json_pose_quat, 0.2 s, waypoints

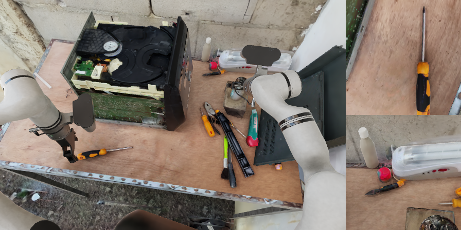R 607 -114 141, 57 10 -81, 16 -99 0, 62. L 237 362 108, -5 9 -99, -87 -48 0, 62. Camera 113 -7 774, 44 13 -89, 29 -96 0
{"right": {"position": [0.607, -0.114, 0.141], "rotation": [0.027, -0.949, -0.077, -0.305], "gripper": 0.062}, "left": {"position": [0.237, 0.362, 0.108], "rotation": [0.028, -0.861, 0.507, 0.044], "gripper": 0.062}}

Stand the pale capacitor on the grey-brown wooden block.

{"right": {"position": [0.593, -0.116, 0.151], "gripper": 0.063}, "left": {"gripper": 0.063}}
